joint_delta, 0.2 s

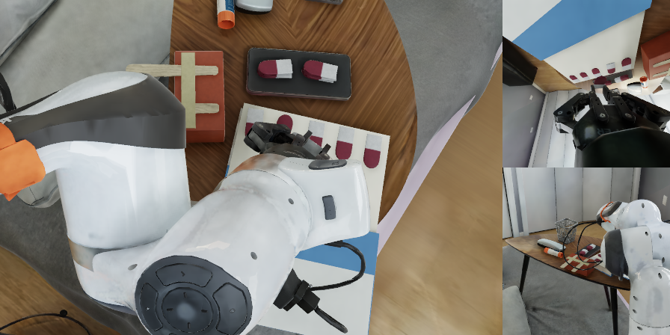R joints -36 14 -15 -111 46 156 -53, 487 -554 79, 58 -30 -76, 52 85 6, 25. Camera 299 -480 629, 27 0 -96, 10 -99 3

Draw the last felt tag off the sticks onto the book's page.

R398604524649564353325475
